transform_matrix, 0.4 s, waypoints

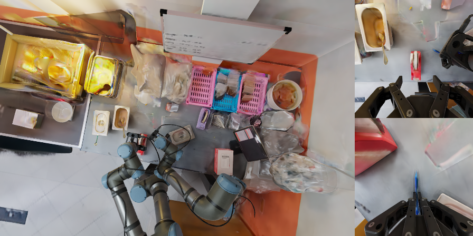R 357 195 16, -1 0 -100, 87 -49 -1, 8. L 305 360 189, 0 -1 -100, 0 -100 1, 87. Camera 469 109 1449, 5 1 -100, 16 -99 0
right matrix: 0.489 0.872 -0.005 0.357 0.872 -0.489 0.001 0.195 -0.002 -0.005 -1.000 0.016; gripper: 0.008
left matrix: 1.000 0.001 0.001 0.305 0.001 -1.000 -0.005 0.360 0.001 0.005 -1.000 0.189; gripper: 0.087

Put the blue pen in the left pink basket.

right matrix: 0.657 0.754 -0.003 0.427 0.754 -0.657 0.002 0.155 -0.001 -0.003 -1.000 0.130; gripper: 0.000
left matrix: 1.000 0.001 0.002 0.305 0.001 -1.000 -0.004 0.360 0.002 0.004 -1.000 0.189
